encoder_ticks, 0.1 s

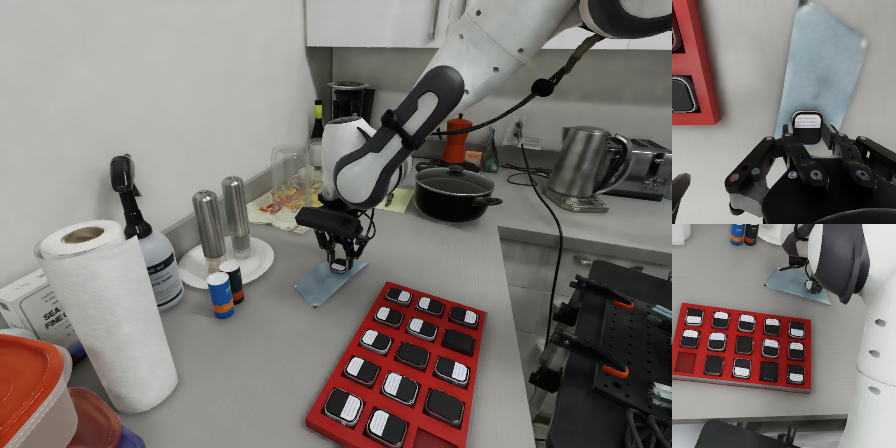R joints 18 48 -6 -97 5 144 86, 655 138 22, 1 -1 -100, 97 23 1, 41. Camera 248 645 483, 56 -67 -48, -76 -65 2
2250,2596,1976,948,2105,3692,3031,41

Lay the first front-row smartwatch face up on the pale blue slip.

2244,2606,1983,964,2111,3681,3023,1
